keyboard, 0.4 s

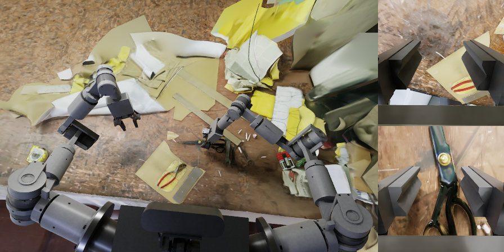R 106 1212 478, -28 96 2, 22 5 97, 44. L -259 1062 493, 9 98 -16, 95 -3 30, 46. Camera 1257, 2 91 42, 100 -2 0

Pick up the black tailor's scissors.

R> d10 f2 w7 i2 q7 j1 L> x1
